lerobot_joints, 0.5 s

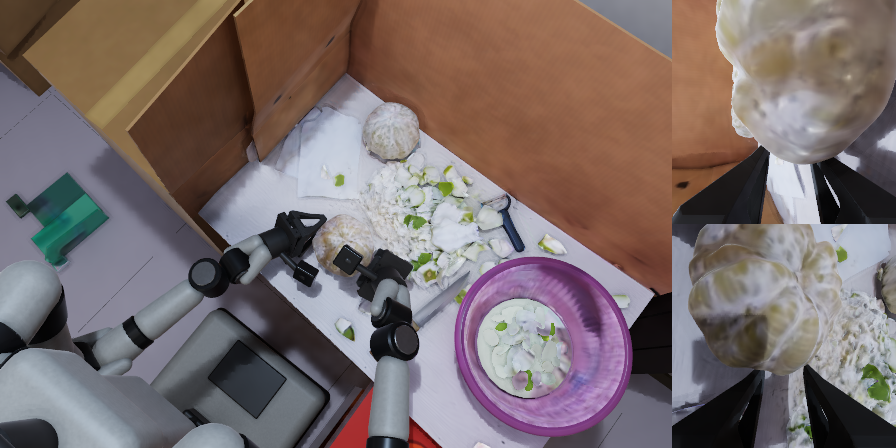R joints -16 55 -34 -109 -13 8 -44, 476 -142 41, 33 49 -80, 92 2 39, 38. L joints 31 5 -21 -121 -94 -4 -26, 470 -5 42, 85 -35 -39, -42 -1 -91, 37. Camera 249 -225 1122, 22 17 -96, 61 -79 0
{"right_j1.pos": -15.9, "right_j2.pos": 55.0, "right_j3.pos": -34.2, "right_j4.pos": -109.3, "right_j5.pos": -13.0, "right_j6.pos": 8.4, "right_j7.pos": -43.7, "right_grip.pos": 42, "left_j1.pos": 31.4, "left_j2.pos": 5.4, "left_j3.pos": -20.8, "left_j4.pos": -120.8, "left_j5.pos": -94.3, "left_j6.pos": -4.1, "left_j7.pos": -25.9, "left_grip.pos": 41}

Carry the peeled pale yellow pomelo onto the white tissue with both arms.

{"right_j1.pos": -15.3, "right_j2.pos": 53.7, "right_j3.pos": -32.7, "right_j4.pos": -109.6, "right_j5.pos": -9.3, "right_j6.pos": 4.3, "right_j7.pos": -44.6, "right_grip.pos": 42, "left_j1.pos": 28.8, "left_j2.pos": 6.2, "left_j3.pos": -21.3, "left_j4.pos": -119.6, "left_j5.pos": -89.2, "left_j6.pos": -9.5, "left_j7.pos": -26.9, "left_grip.pos": 42}
